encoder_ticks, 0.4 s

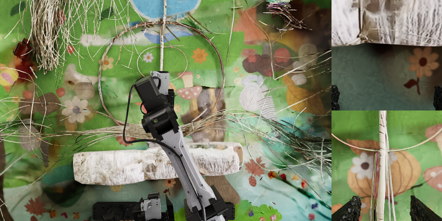R joints 27 140 131 -61 12 26, 511 12 92, 39 -3 -92, -4 -100 1, 51. L joints -78 71 47 -64 -20 -85, 95 37 95, 34 5 -94, 11 -99 -1, 94. Camera 447 -6 722, -1 0 -100, 0 -100 0
2352,3641,3540,1356,2181,2347,51,1158,2856,2579,1317,1823,1083,94

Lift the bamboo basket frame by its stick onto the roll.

2357,3646,3426,1484,2179,2345,50,1158,2856,2579,1317,1823,1086,94
